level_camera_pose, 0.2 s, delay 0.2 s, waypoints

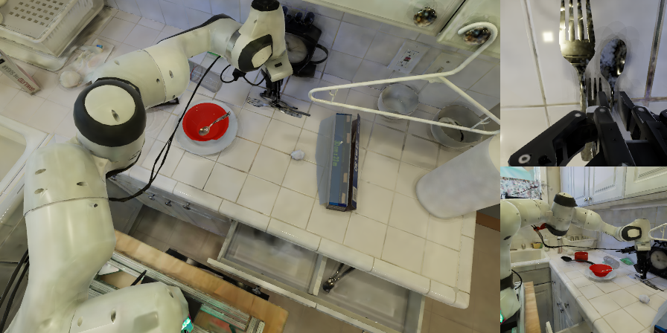R 89 789 584, 15 99 -6, 41 0 91, 16. Camera 811, 0 93 38, 100 0 0
R522697396515599494541500591016

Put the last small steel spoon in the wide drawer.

R523698396516598493542500591016
